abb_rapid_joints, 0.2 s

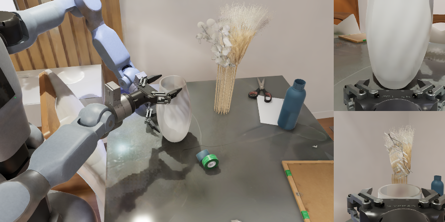R joints 5 74 -59 97 64 5 29, 531 279 253, 60 80 1, 80 -60 -1, 103. L joints 155 18 -72 -89 -83 -38 16, 519 298 21, 74 -60 -30, -62 -78 3, 102. Camera 710 -535 816, -18 75 -64, 97 22 -2
T_ROB_R: MoveAbsJ [5.2,73.8,-59.3,97.2,64.1,4.6,29.1], vmax, fine, tool0;
T_ROB_R: g_MoveTo 103.0;
T_ROB_L: MoveAbsJ [155.4,17.6,-71.6,-88.8,-82.9,-37.6,16.5], vmax, fine, tool0;
T_ROB_L: g_MoveTo 102.2;

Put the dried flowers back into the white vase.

T_ROB_R: MoveAbsJ [3.7,66.1,-60.6,105.7,61.7,5.1,32.0], vmax, fine, tool0;
T_ROB_R: g_MoveTo 103.2;
T_ROB_L: MoveAbsJ [151.7,6.6,-70.4,-93.1,-77.3,-36.2,20.3], vmax, fine, tool0;
T_ROB_L: g_MoveTo 103.2;
